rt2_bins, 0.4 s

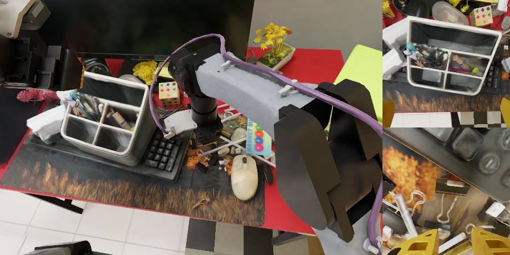R 346 53 40, 1 3 -100, 89 45 2, 25. L 279 298 302, 45 -1 -89, 0 -100 1, 93. Camera 56 -1 558, 50 15 -85, 15 -98 -8

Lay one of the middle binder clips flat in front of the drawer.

0 128 128 128 128 128 128 188 128 128 128 128 128 128 0
